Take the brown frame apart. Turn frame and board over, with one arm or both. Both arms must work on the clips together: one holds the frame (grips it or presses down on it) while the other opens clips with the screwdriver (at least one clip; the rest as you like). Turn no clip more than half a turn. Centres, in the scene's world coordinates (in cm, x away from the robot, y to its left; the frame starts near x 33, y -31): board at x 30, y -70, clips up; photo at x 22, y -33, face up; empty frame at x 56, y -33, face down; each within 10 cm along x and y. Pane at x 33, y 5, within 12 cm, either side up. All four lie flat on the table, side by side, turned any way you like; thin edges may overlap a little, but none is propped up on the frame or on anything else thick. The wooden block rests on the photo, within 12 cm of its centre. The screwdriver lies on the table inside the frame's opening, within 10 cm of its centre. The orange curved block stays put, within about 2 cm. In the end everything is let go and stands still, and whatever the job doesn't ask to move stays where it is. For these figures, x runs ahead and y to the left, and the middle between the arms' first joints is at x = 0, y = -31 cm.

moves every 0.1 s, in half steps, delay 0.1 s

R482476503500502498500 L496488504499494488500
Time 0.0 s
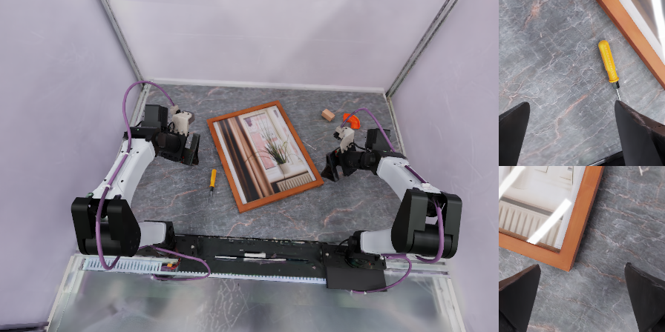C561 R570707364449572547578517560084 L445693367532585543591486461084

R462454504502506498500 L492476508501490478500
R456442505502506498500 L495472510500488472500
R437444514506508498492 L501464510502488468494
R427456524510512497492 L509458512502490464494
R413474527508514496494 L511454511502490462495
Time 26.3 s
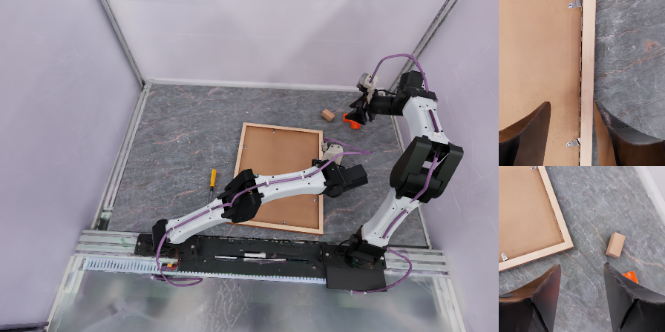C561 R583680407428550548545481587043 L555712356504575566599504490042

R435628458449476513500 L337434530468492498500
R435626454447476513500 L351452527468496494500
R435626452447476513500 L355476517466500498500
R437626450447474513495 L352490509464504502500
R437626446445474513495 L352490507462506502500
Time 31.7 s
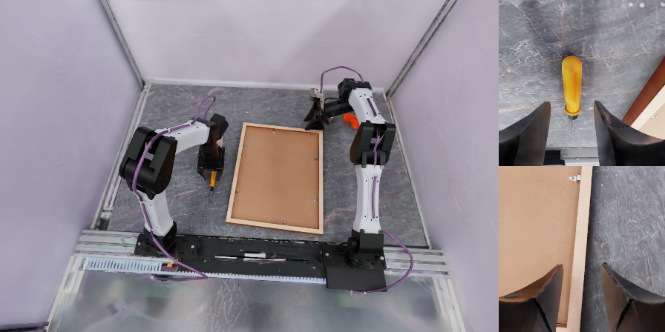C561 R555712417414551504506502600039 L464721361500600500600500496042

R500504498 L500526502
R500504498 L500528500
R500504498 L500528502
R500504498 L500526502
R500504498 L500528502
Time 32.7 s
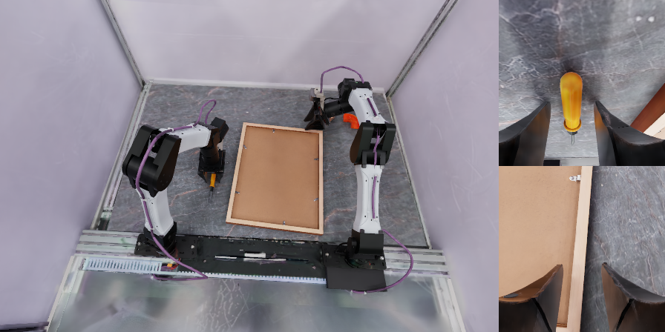C561 R555712417414551504506502600039 L464726361500600500600500496042

hold
R500504498
L500502502500500500460
R500504498 L500502502500500500460
L500502502500500500472
L500502502500500500486
L500502502500500500486
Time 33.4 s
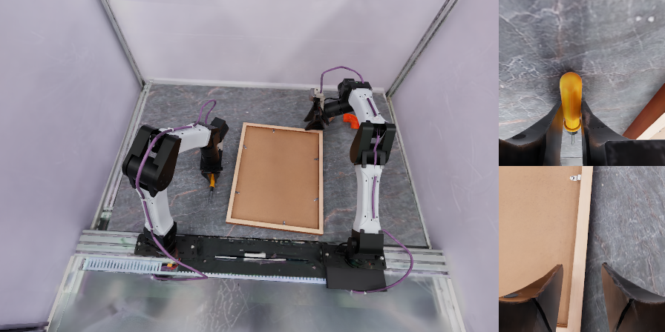C561 R555712417414551504506502600038 L464726361500600500600500496016

L500502502500500500486
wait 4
R520510495500504500500 L500490502
R539518490500508500500 L500480502
R555522487500512500500 L500472502
R566510498508514500500 L500462502
R551504509514510499500 L502454502
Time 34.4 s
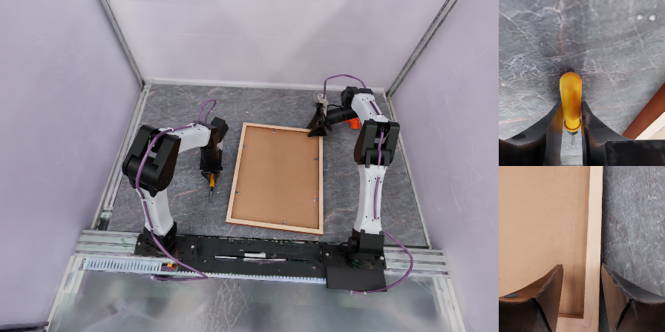C561 R560718413414551504510509599038 L464725361499600499600501496016

R529506512516504497500 L502448502
R509514513514500497500 L500442502504500498490
R497520512512498497500 L500436504508502498490
R497518510510496495500 L498434506512502497490
R500516508508496494500 L495434510514504497490
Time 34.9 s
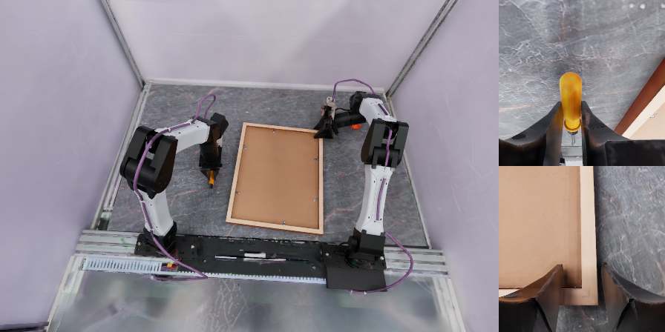C561 R565720413413548511516507599038 L464720362499600499600501496016

R502514506508496492500 L493442512518506497490
R502514506506496492500 L491448515520506497490
R502514506506496492500 L489454517522506499490
R502514504506496492500 L489460517522508499490
R502514506506496492500 L487468517522508499490
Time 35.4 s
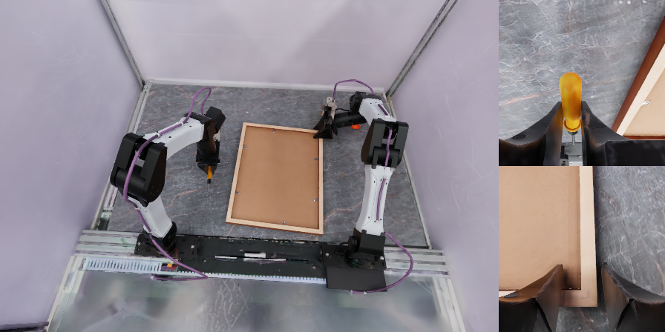C561 R565720413413548511516506599038 L463712364501600508600499495016

R502514504506496492500 L487472515522508499490
R502514504504498492462 L487472517522508497490
R504514504504498492462 L489470519524508497490
R504514504504498494476 L489470521526508496490
R504516496498500494487 L491470521526508496490
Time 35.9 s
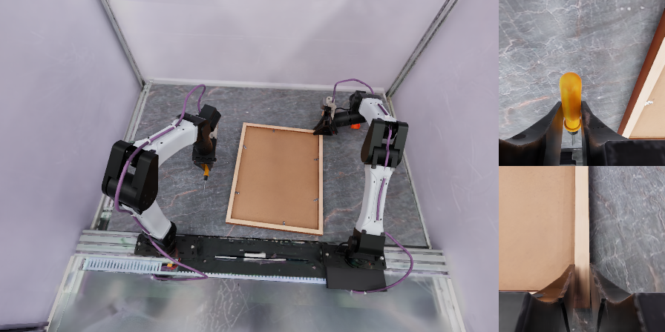C561 R565720414413548512515502599014 L461709366502598518600499492016

R502514496498500494487 L491470523526508496490
R502514496498500494487 L491470525526508496490
R488514497496498494490 L491470525526508496490
R472514496498498494490 L491470523526508498490
R456514497498496494490 L491470525526508498490
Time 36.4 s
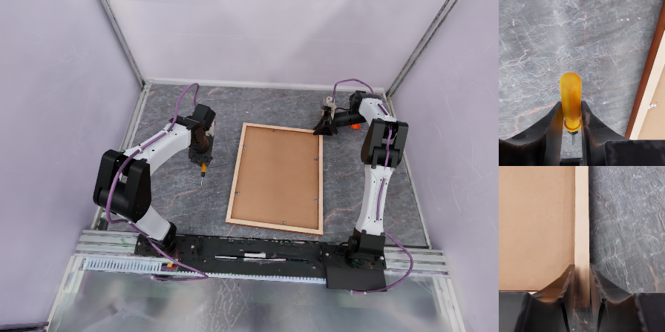C561 R565720414413548512515502599014 L459705369504596528599499488016

R442514497496496496490 L494468526528508496490
R432514498494496496490 L492468527528508496490
R428514494492496498490 L494468526528508496490
R429514492492496500490 L498470526528508496490
R429514490490496501490 L504472526528508496490
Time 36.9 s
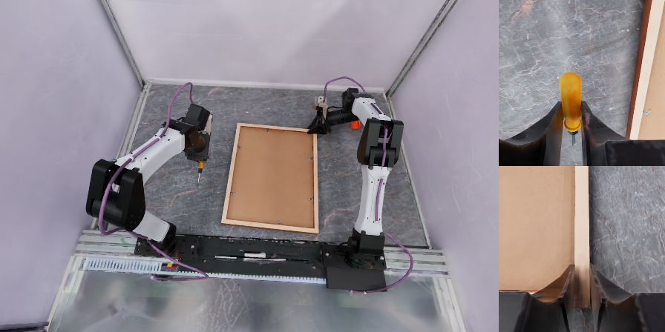C561 R558720415415551511512499599014 L457702371507592539599499485016

R429514490490496503490 L515480519526506496490
R427512488490496503490 L527486516526506496490
R427512486490496503490 L537492512522504497490
R427512486488496503490 L545496507518504497490
R429512484488496503490 L545494507516502495490
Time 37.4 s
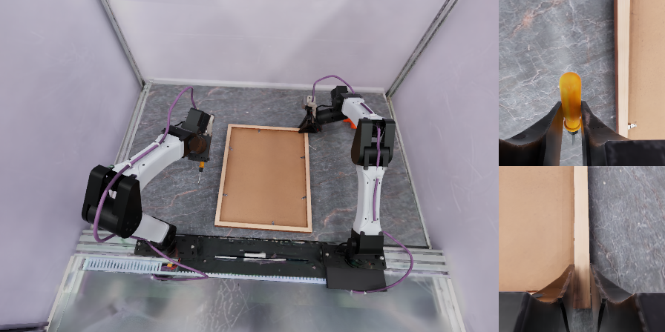C561 R549720416415552509510498600015 L458703372508588546598501482016

R433512484488498505490 L539496508512498495490
R441512485488498505490 L530498506510496495490
R449512485488498505490 L526500506508496496490
R455512483486498505490 L524504505508496496490
R457510483486498505490 L524506505506496496490
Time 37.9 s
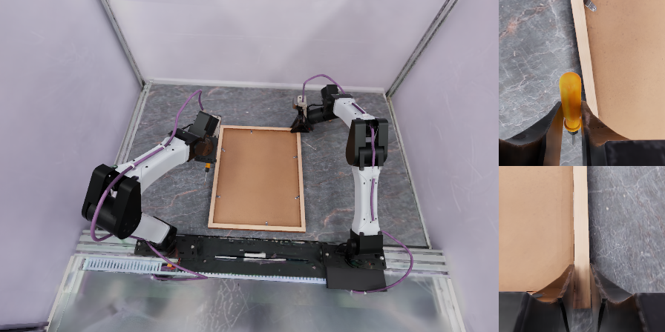C561 R541720417415552508508497600015 L464703372509587549598501480016

R459510484486498505490 L524508503506496496490
R457510485486498507490 L524506503504496496490
R461512484486498507490 L518504505506496498490
R465514484488500507490 L514502505504498498490
R471516484488500507490 L512500507506498498490
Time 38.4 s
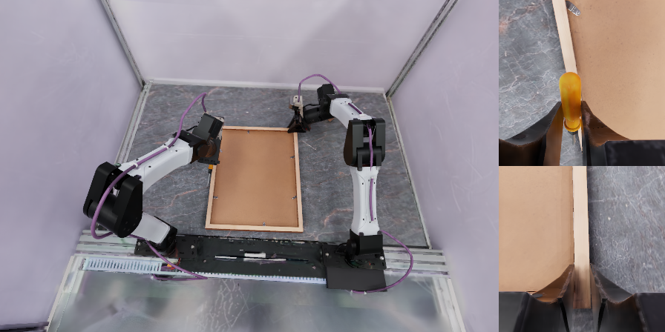C561 R538720417416553508507497600015 L466704371509586549598501481016

R475516483488500507490 L510500505504498496490
R477516483486500507490 L510498505506498496490
R477516483486498507490 L510498505504498496490
R477516483488498507490 L510498505
R477516483488498507490 L508498504
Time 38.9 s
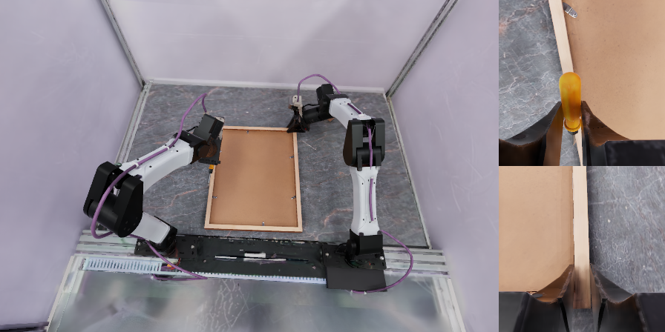C561 R538720417416553508508497600015 L466704372509586550598501481016

R477516483488500507490 L504498504
R477516483488500507490
R477516483488498507490
R479516483486498505490
R481516483486498505490
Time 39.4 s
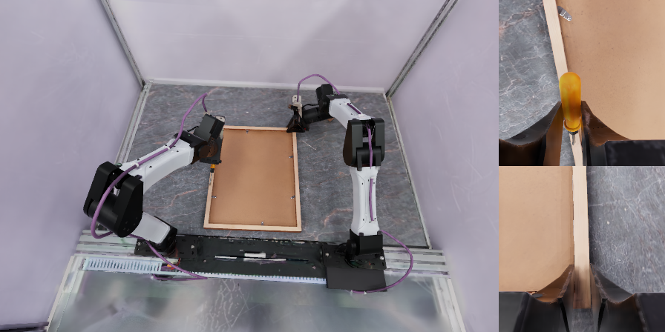C561 R537720417415553508508497600015 L467704372510585551598500482016

R481516483488498505490
R481516483488498505490 L512508501500496502490
R483516483488498505490 L524516505500494502490
R483516483488498505490 L526528502500494500490
R483516483488498505490 L520530503502494498490
R483516483488498505490 L506524500504494498490
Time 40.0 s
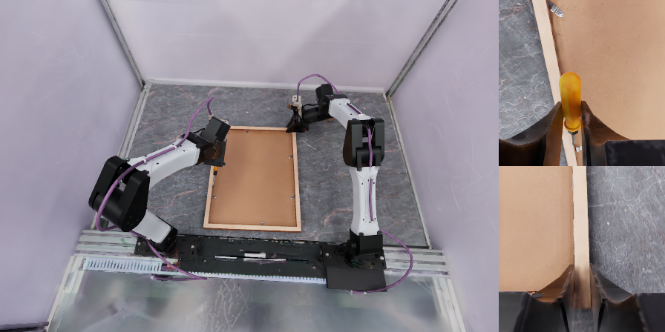C561 R537720417415553508508497600015 L470708372508586550599501483015

R483516483488498505490 L498526492504496498490
R483516483488498505490 L493524484
R483516483488498505490 L493518480
R483516483488498505490 L497508478
R483516483488498505490 L496506470
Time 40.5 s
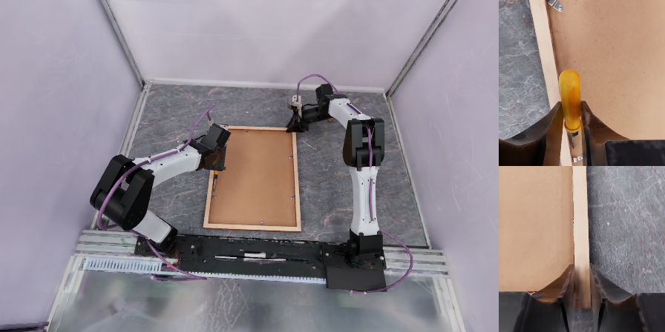C561 R537720417415553508508497600015 L469713370507585552599501485016

R483516483488498505490 L496508466
R483516483488498505490 L496508468
R483516483488498505490 L496506470
R483516483488498505490 L496506470
R483516483488498505490 L494506472
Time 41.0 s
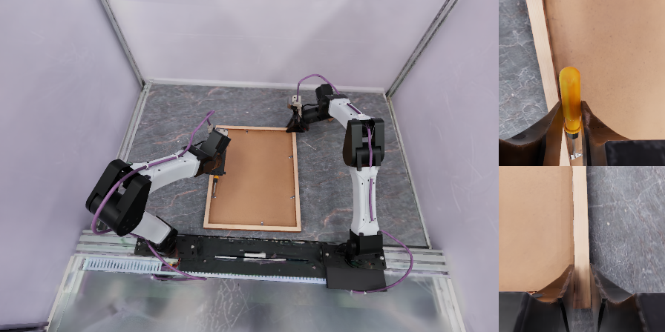C561 R537720417415553508508497600015 L470714367508584553599500485016

R483516483488498505490 L494506474
R485516483488498505490 L495508476
R485516483488498505490 L495508476494500500490
R483516483488498505490 L497508476492500500490
R485516483488498505490 L497508476492500500490
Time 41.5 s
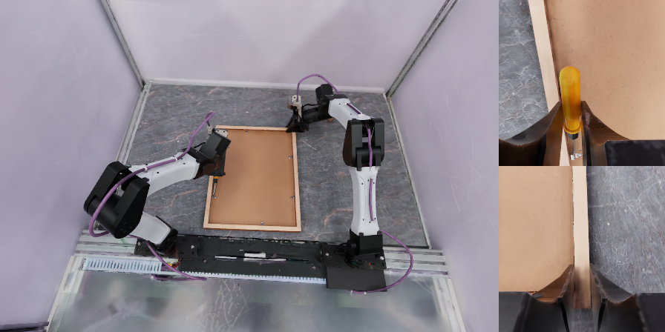C561 R537720417415553508508497600015 L469714367507583555599501486016

R485516483488498505490 L497508476492500500490
R485516483488498505490 L497508476492500500490
R485516483488498505490 L495508478492502500490
R485516483488500505490 L497508480492502500490
R489516485488500505490 L497506486494502500490
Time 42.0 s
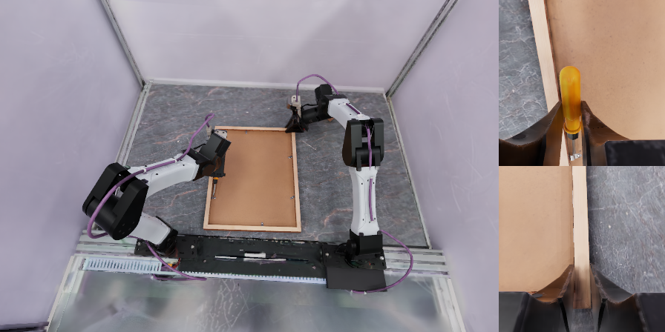C561 R536720417415552507507497600015 L469714366507583555599501487016

R493516486488500505490 L499504490
R497516488488502503490 L502502494
R497516488488502503490 L502502496
R499516488488502503490
R499516488488502503490
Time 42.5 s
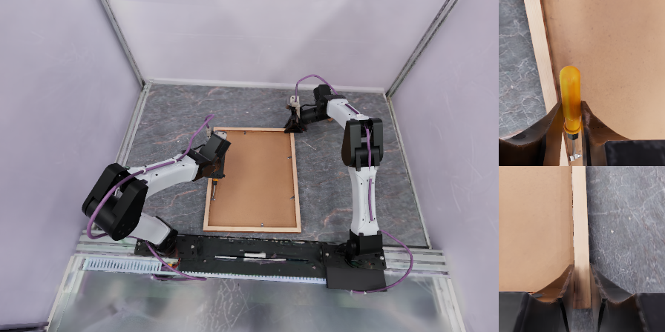C561 R535720416415552507506498600015 L469714365507584553599500487016

R499516488488502503490
R499516488488502503490
R499516490488502503490 L508502498
R501516490488502503490 L516504495
R501516490488502503490 L517506487
R501516490490502503490 L515508479
R504514492490502501490 L508508473
R506514494490504501490 L502508468500494498490
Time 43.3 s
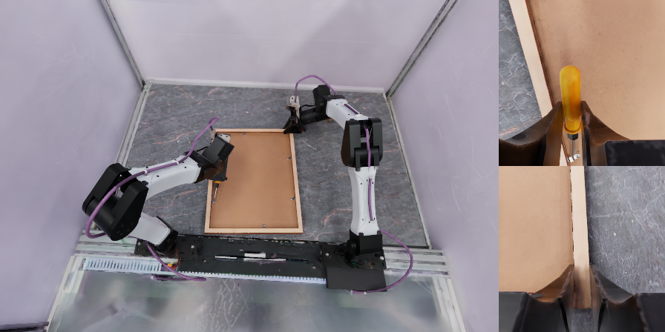C561 R534720416414551505505499600015 L472715362508584553599501483016

R506514494492504500490 L500484474498494498490
R510514497492504498490 L499460484498494498490
R514514499494506498490 L518430505498494500490
R516514501494506496490 L539404524
R516514501494506496490 L545410545510494497490
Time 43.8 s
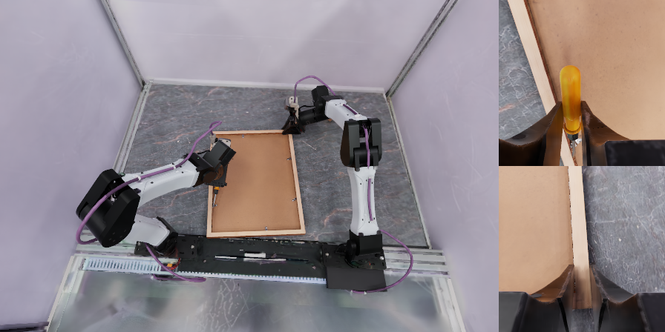C561 R532720415413550504505500600015 L473710355508588547598501482016

R516514501494506496490 L531440548512492497490
R516514501494506496490 L506480532510490501490
R516514501494506496490 L500490528508492502490
R516514501494506496490 L506484536514492497490
R516514501494506496490 L510480539516492497490
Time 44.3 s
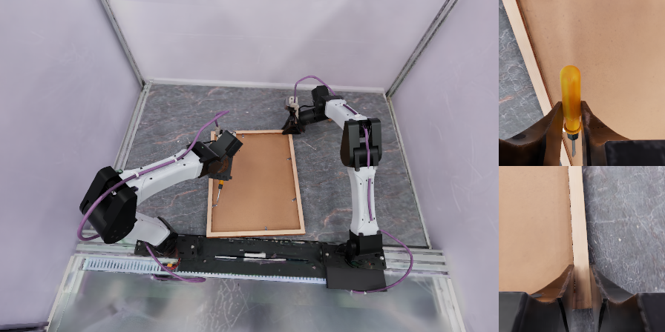C561 R532720415413550504505500600015 L475705356507589545598501482016

R516514501494506496490 L510480539516492497490
R516514501494506496490 L510480537516494497490
R516514501494506496490 L508484530514496495490
R516514501494506496490 L503490518508498498490
R516514501494506496490 L500494508
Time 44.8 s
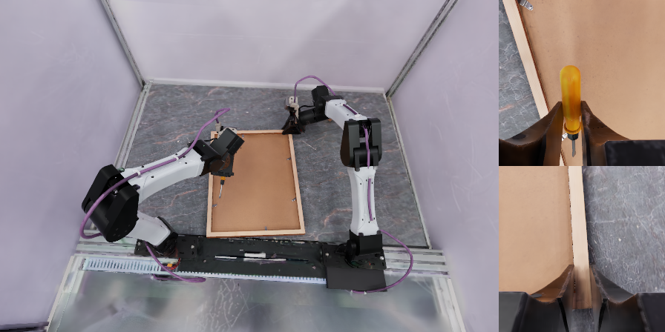C561 R532720415413550504505500600015 L477703360507586551599501485016

R516514501494506496490
R516514501494506496490
R516514501494506496490
R516514501494506496490
R516514501494506496490
R516514501494504496490
R516514501494504496490
R516514501494504496490
R516514501494506496490
R516514501494504496490 L500502496
R516514501494504496490 L500502496
R516514501494506496490 L500502496
R516514501496506496490
R506510500496502498522
R498506498498500500522
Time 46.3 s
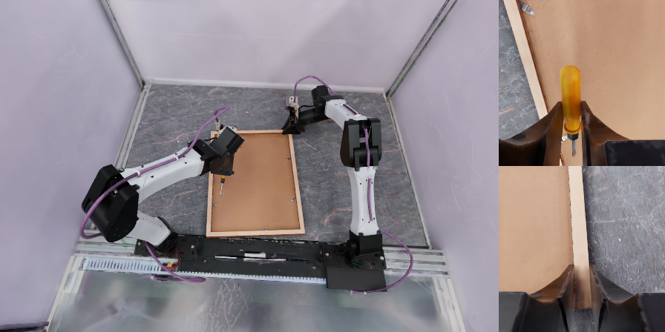C561 R532720415413550504505500600016 L477702361507585552599501485016

R484478499500500500520
R472452496
R472448496
R446446495502496502500
R428442502506494506500
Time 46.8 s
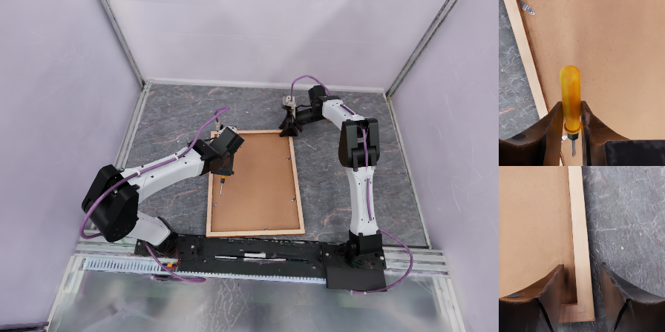C561 R528721413414550502505505600036 L477702361507585552599501485016

R416438507508496508500
R435438516512496507500
R431442516513496509500
R425444519511496511500
R413448517511496513500
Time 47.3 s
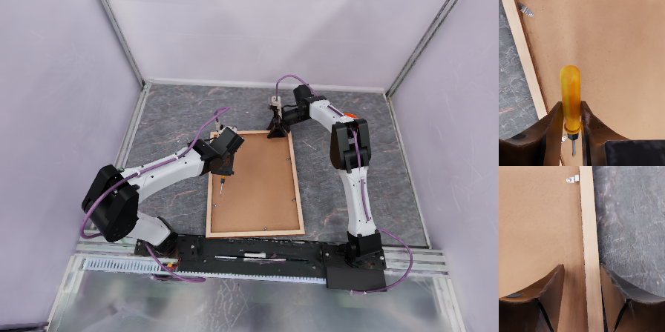C561 R516719411413550499503508600036 L477702361507585552599501485016

R427450518513496511500
R425446519515496513500
R421442519513498513500
R409442519513496513500
R423442519515496513500
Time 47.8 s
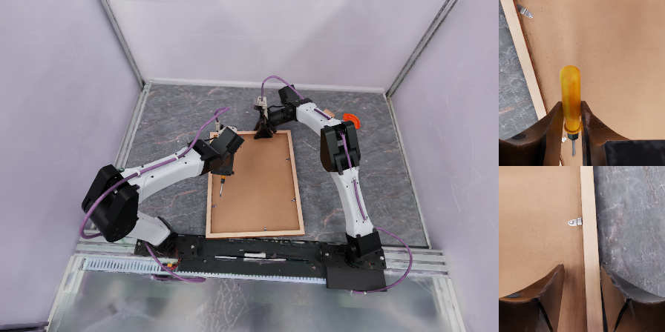C561 R500719411412547496501510600036 L477702361507585552599501485015

R423450521515496513500
R425458522515498511500
R435460524515498511500
R445472521515498509500
R459478520515500509500
